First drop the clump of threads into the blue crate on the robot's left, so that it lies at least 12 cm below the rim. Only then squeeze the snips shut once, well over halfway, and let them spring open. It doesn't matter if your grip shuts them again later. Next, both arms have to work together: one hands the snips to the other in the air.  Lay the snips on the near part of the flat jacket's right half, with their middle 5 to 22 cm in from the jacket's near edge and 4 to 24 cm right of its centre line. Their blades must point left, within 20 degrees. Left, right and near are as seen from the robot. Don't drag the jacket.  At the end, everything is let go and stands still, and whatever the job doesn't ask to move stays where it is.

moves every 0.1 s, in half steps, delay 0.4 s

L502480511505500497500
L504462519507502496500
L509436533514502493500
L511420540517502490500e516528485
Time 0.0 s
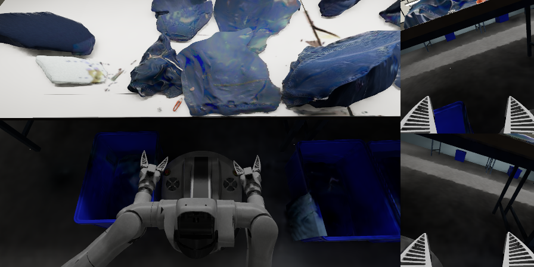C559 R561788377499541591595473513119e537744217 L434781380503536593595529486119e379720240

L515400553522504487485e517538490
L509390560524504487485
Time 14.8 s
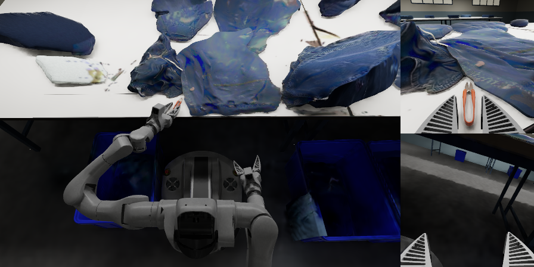C559 R561788377499541591595473513119e537744217 L463741437537537585591500460040e370720307

L502500499498502500492
hold
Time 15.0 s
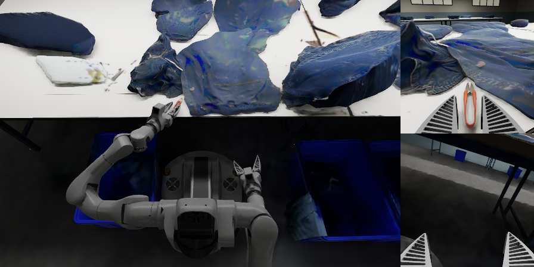C559 R561788377499541591595473513119e537744217 L464742437537537585591501459040e371723308

hold
hold
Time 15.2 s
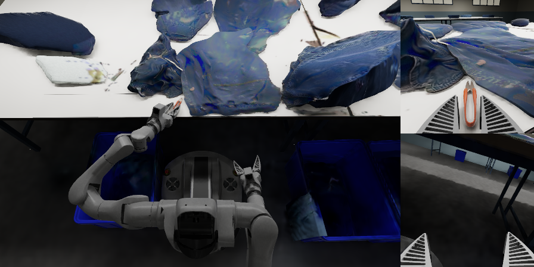C559 R561788377499541591595473513119e537744217 L464743438537537585592501460031e371724309

hold
hold
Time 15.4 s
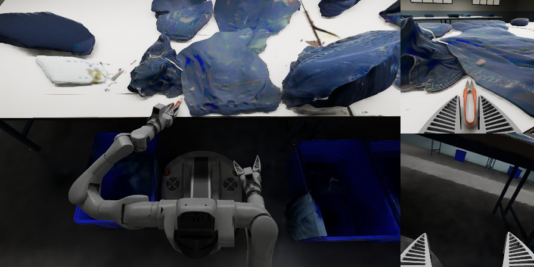C559 R561788377499541591595473513119e537744217 L464743438538538585591500459027e371724309

L502500500500500500492
L500500500500500500492
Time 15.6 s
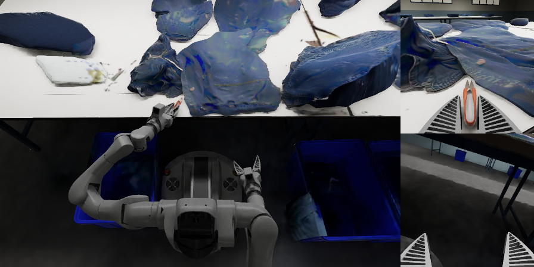C559 R561788377499541591595473513119e537744217 L464743437538538584591500459027e371724309

L500502500500500500486
L500502500500500500488
L500502500500500500490
L500502500500500500494
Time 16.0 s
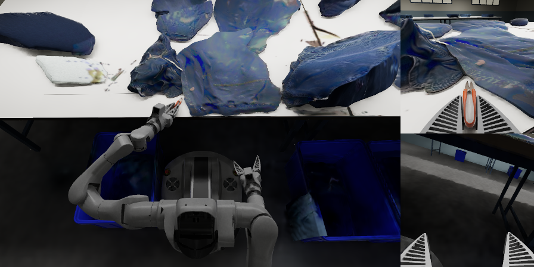C559 R561788377499541591595473513119e537744217 L464743438538538585591500459019e371723309

L500502500500500500494
L500500500500500500494
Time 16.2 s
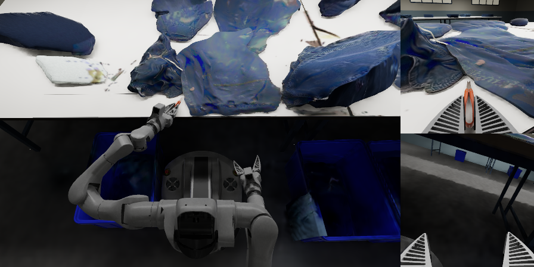C559 R561788377499541591595473513119e537744217 L464743437538538584591500459015e371723309

hold
L500500500500500500518
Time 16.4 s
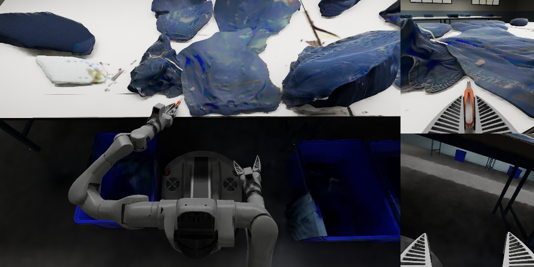C559 R561788377499541591595473513119e537744217 L464743437538538584591500459015e371724309

L500500500500500500518
L500500500500500500512
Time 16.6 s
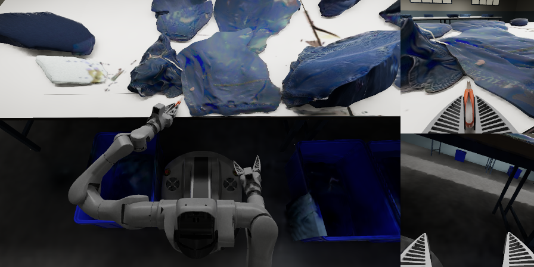C559 R561788377499541591595473513119e537744217 L464743437538538584591500459015e371724309

hold
hold
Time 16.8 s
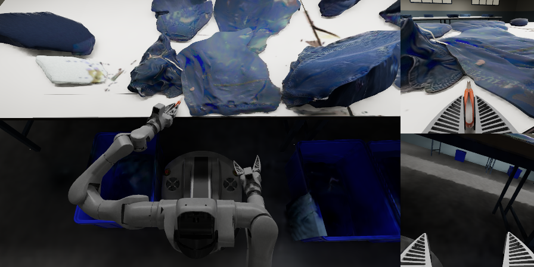C559 R561788377499541591595473513119e537744217 L464743437538538584591500459020e371724309

hold
hold
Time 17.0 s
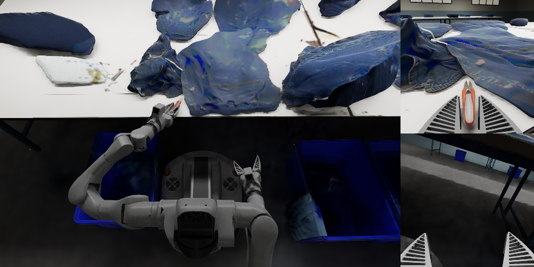C559 R561788377499541591595473513119e537744217 L464743437538538584591500459031e371724309

hold
hold
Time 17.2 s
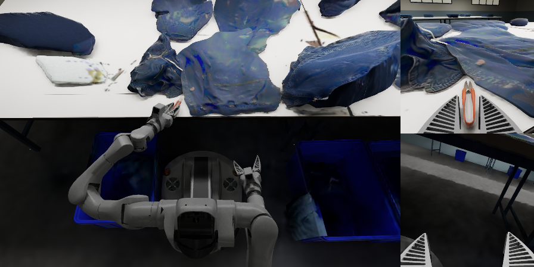C559 R561788377499541591595473513119e537744217 L464743437538538584591500459031e371724309

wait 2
L500500500500500500492
L500500500500500500492
L500500500500500500484
L500500500500500500486
L500500500500500500489
L500500500500500500490
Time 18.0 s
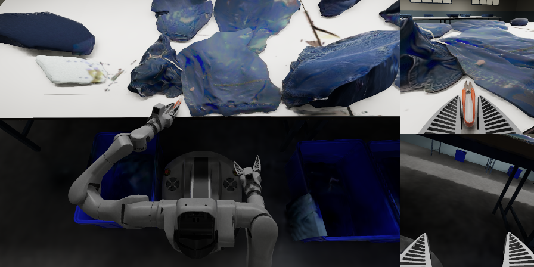C559 R561788377499541591595473513119e537744217 L464743437538538584591500459023e371724309

L500500500500500500494
L500500500500500500494
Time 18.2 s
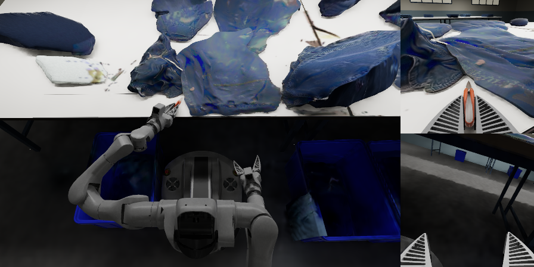C559 R561788377499541591595473513119e537744217 L464743437538538584591500459015e371724309

R496484501507496504500 L502488500500500498494
R489468502514492509500 L502474500501502494490
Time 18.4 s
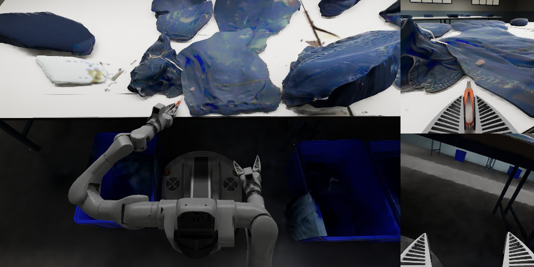C559 R561788377499541591595473513119e537744217 L464743437538538584591500459015e371724309

R484456500521486515492 L506456501505502489490
R482444500527484518492e525496491 L512450501506502485490e503526495
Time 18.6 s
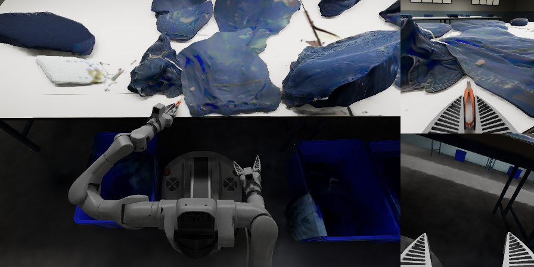C559 R561788377499541591595473513119e537744217 L464743437538538584591500459015e371723309

R477428503532480522486e537512498 L525438500510506476490e508542494
R468416505533474524490 L533434499511508470490
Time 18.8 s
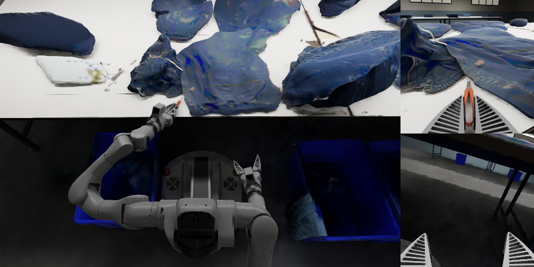C559 R560784377495536593596475515119e537744217 L464740437539537584591499458015e371723309

R465400519534472530486 L536432502513506462490
R463392528533472534491 L542424504516506458490
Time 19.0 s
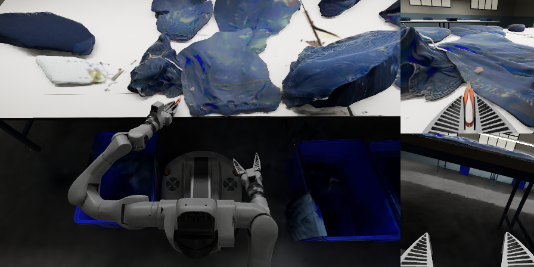C559 R558778378487526596596481518111e539744216 L465735438541533585591496458015e371725308

R458386540527470535485 L545430500514510458490
R454384547521466536490 L548434499510514455490
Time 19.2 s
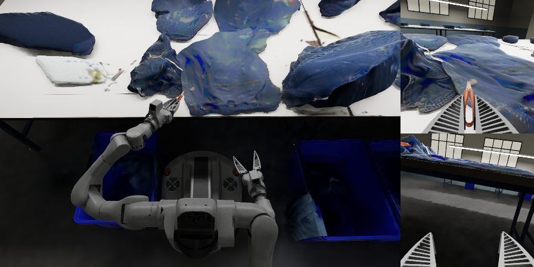C559 R556772378479517596596486523102e541745216 L468730437546527585589490455015e372729307

R450390558512464536485 L543440502506516454490
R450392564504464534490 L540444503504516456490
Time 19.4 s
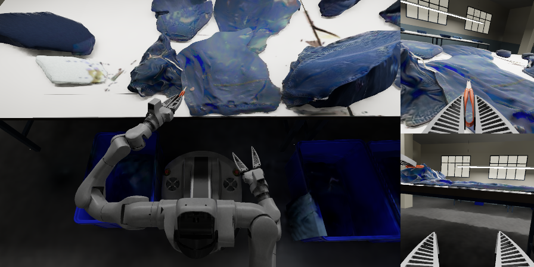C559 R551759380466498594594497534089e547753221 L473720438552513585585479452015e374736307

R448396572497464532486 L536448504502516457490
R447400578493464531491 L536446504502518457490
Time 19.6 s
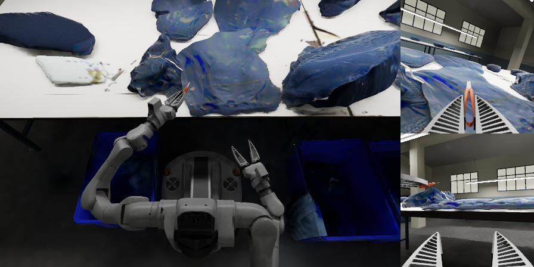C559 R547747385456486589589507545078e553762229 L479714437557501582578468446015e377743307

R448404582487464530485 L536448504502520457490
R452406585483464527490 L534450504500522457490
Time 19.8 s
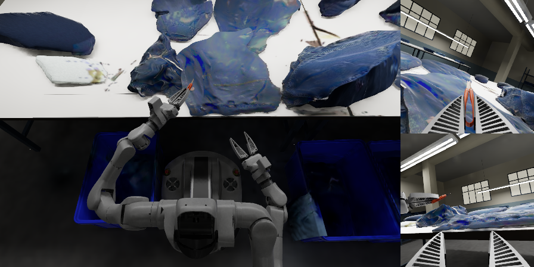C559 R542736391448478583581518556067e562771240 L484709437562491578568457441015e380748309

R449406587483462527495 L534450504499520459490
R453402588485464527500 L534452506499520459490
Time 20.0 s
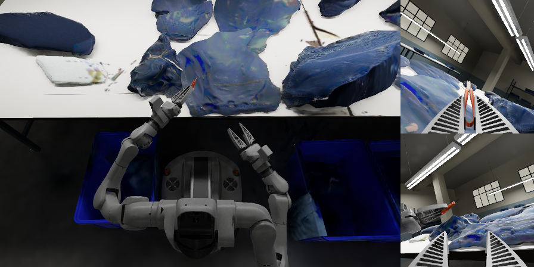C559 R537727399441474576570531565057e570778256 L488705437566482573557448436015e384753311

R457402587485466527500 L530454503499520459490
R460402585485466527500 L528458504498518463490
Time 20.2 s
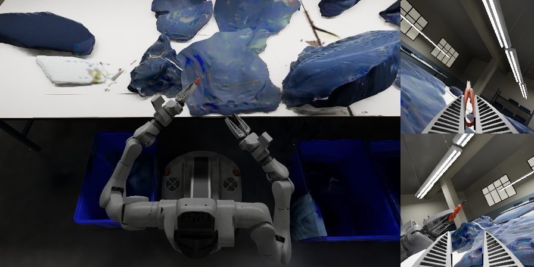C559 R532718407434472570557543570046e577781275 L492700437568472568543441432015e388757314

R468412575488470526500 L524462503499514467490
R474420566491476522500 L519466505500512471490
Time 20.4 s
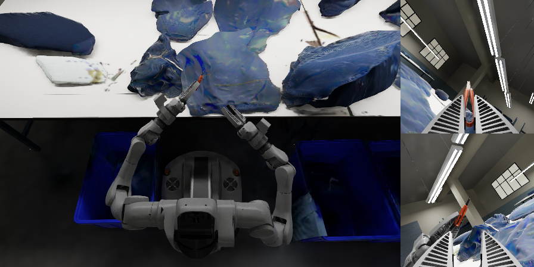C559 R526709416428469563541554574046e581780294 L497696437569463562529435429015e393761317

R478438550494482517500 L513472505499510477490
R483448539494484515500 L511476505498508481490
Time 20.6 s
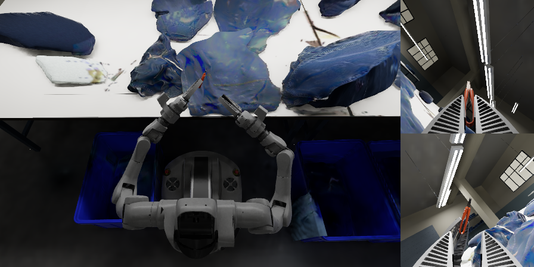C559 R521701425424465555525563574046e581776311 L500693437568454558515432428015e399764320

R492468519498490510500 L503484503500504490490
R499484504 L497492503
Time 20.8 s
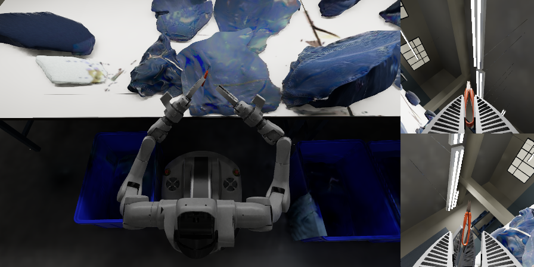C559 R518694431423461550513567573046e580771322 L503690437566448555505431428015e403766323

R499496498 L495494503
R498498500 L496494501
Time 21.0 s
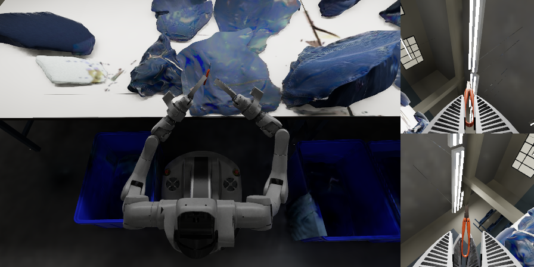C559 R516690436422458546505570572046e578768329 L505688437564444553499430428015e406766324

L496496501
L498496501
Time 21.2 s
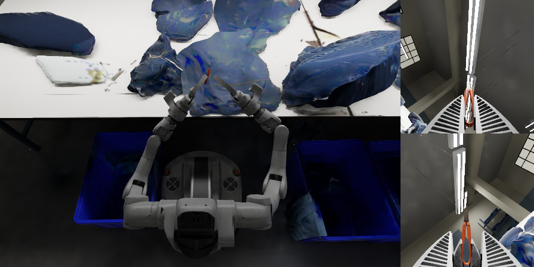C559 R516688436422456545503569572046e578767331 L505688437564443552497431428015e407767325

L498496501
L498496501
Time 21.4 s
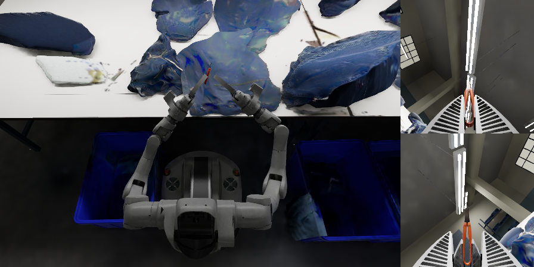C559 R516687436422456545503569572046e578767331 L505688437564443552497431428015e407767325

hold
hold
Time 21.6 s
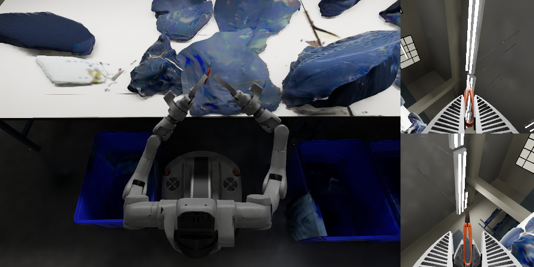C559 R516687436422456545503569572046e578767331 L505687437563443552497431428015e407767325

hold
hold
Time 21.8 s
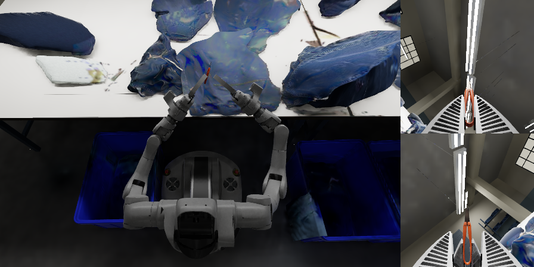C559 R516687436422456545503569572046e578767331 L504687437563443552497431428015e407767325

R486492507
R474486515
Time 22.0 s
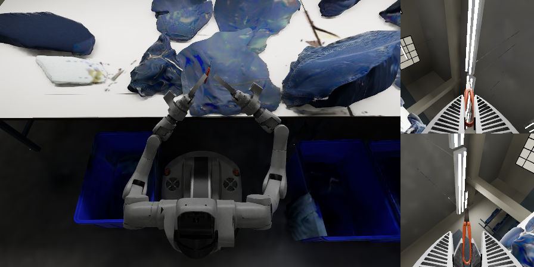C559 R516687436422456545503569572046e577767332 L504687437563443552497431428015e407767325

R470478524500502502493
R469474528500502502493
R474476523
R481478518
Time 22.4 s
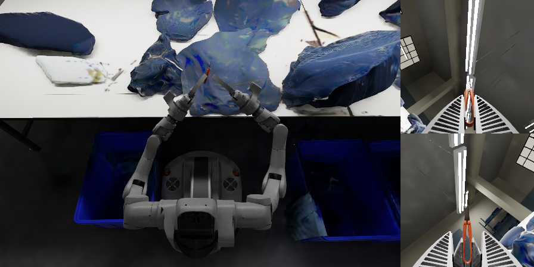C559 R513686437422457544502569572046e576766333 L504687437563443552497431428015e407767325

R493488513500502500493
R501494506500502500493
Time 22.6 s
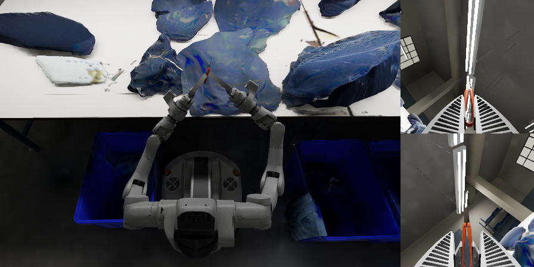C559 R509684440422456545502570572038e574765335 L504687437563443552497431428015e407767325

R503500505500502500492
R503500505
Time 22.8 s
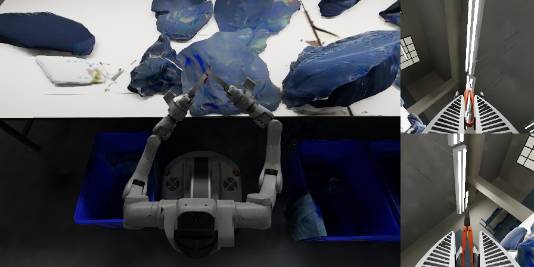C559 R506682441422456545502570572038e572764337 L504687437563443552497431428015e407767325

R503498503
R503498503
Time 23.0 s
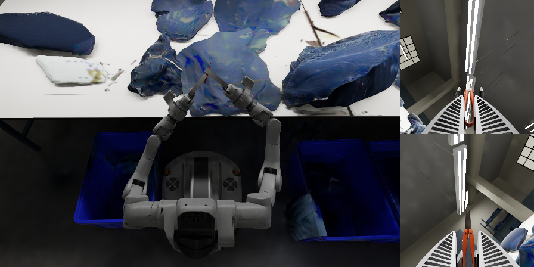C559 R506682441422456545502570572031e572764338 L504687437563443552497431428015e407767325

hold
hold
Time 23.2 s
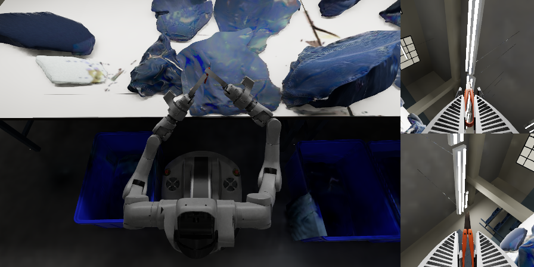C559 R506682442422456545502570572026e572764338 L504687437563443552497431428015e407767325

R502500500500500500493
R500500500500500500493
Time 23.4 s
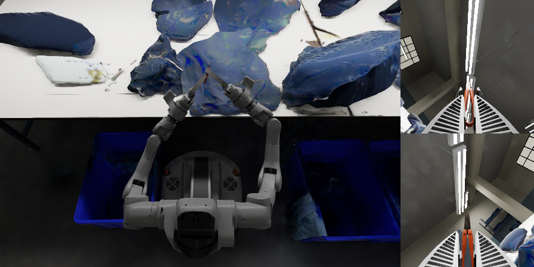C559 R506682442422456545502570572026e572764338 L504687437563443552497431428015e407767325

R500500500500500500488
R500500500500500500489
R500500500500500500490
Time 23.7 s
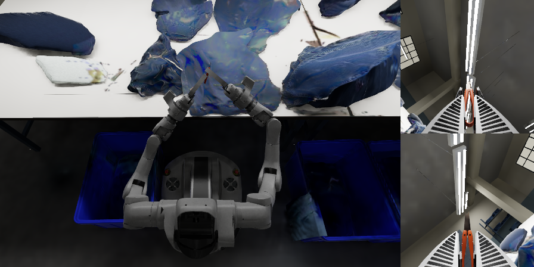C559 R506682442422456545502570572022e572764338 L504687437563443552497431428015e407767325

R500500500500500500493
R500500500500500500493
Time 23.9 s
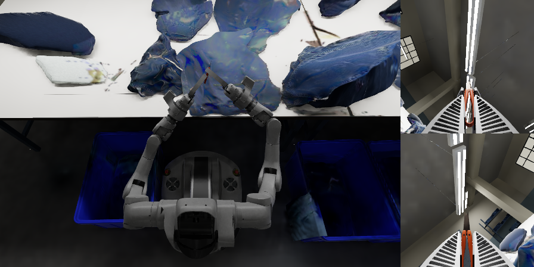C559 R506682442422456545503570572018e572764338 L504687437563443552497431428015e407767325

hold
hold
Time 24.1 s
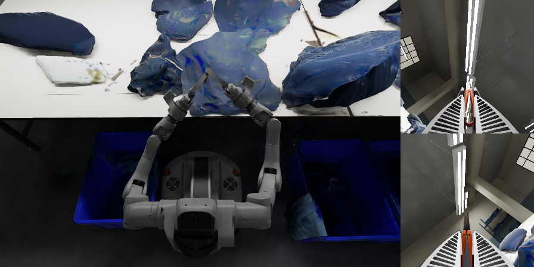C559 R506682442422456545503570572018e572764338 L504687437563443552497431428015e407767325

hold
hold
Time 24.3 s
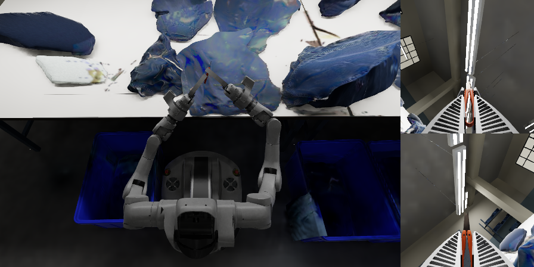C559 R506682442422456545503570572018e572764338 L504687437563443552497431428015e407767325

L500500500500500500526
L500500500500500500526
L500500500500500500519
hold
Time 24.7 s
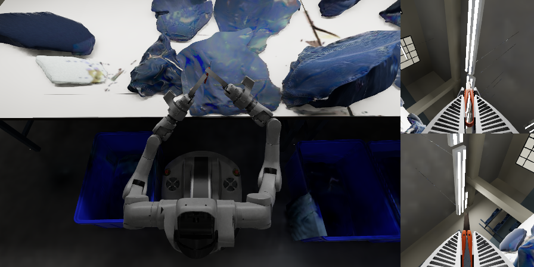C559 R506682442422456545503570572018e572764338 L504687437563443552497431428015e407767325

hold
hold
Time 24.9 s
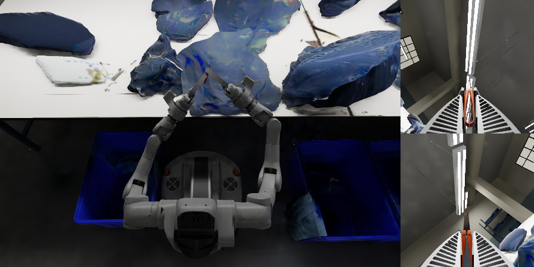C559 R506682442422456545503570572018e572764338 L504687437563443552497431428037e407767325

hold
L488512489
